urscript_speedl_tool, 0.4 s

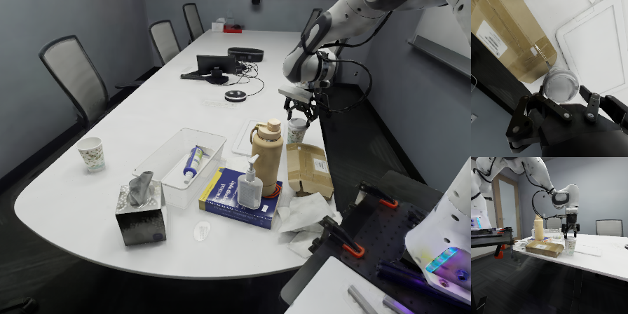R 286 522 991, 0 100 0, -72 0 69, 88. Camera 641, 2 58 81, 100 -3 0

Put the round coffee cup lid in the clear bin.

speedl(in_tool([0.000, 0.000, 0.001, -0.01, 0.00, 0.02]), a=5)
rq_move(117)
